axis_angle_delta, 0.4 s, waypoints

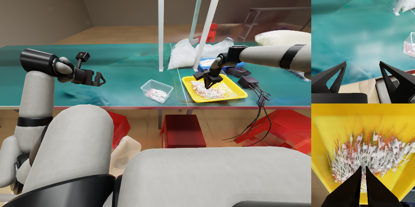R 565 -264 37, 1 0 -100, 99 13 1, 10. L 520 381 132, 69 -15 -70, -21 -98 0, 89. Base. Camera 63 63 424, 69 0 -72, -1 -100 -2

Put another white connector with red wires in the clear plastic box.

right position: -0.4 -0.2 0.0; rotation: -0.43 0.88 0.19 0.9; gripper: 0.0
left position: 0.0 0.0 0.0; rotation: -0.26 0.14 -0.95 0.1
